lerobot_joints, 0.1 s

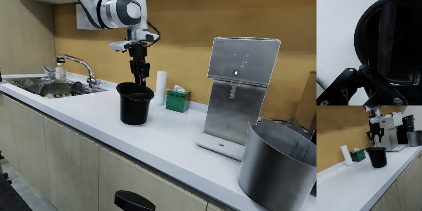R joints 0 8 0 -116 -4 134 25, 622 -7 186, 16 -7 -98, 39 92 0, 51. Camera 45 -467 310, 82 50 -28, 55 -83 11
{"j1.pos": -0.2, "j2.pos": 8.2, "j3.pos": 0.4, "j4.pos": -115.9, "j5.pos": -4.0, "j6.pos": 134.4, "j7.pos": 25.4, "grip.pos": 58}

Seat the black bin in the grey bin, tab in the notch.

{"j1.pos": -0.1, "j2.pos": 10.8, "j3.pos": 0.4, "j4.pos": -119.4, "j5.pos": -4.0, "j6.pos": 140.4, "j7.pos": 25.0, "grip.pos": 58}
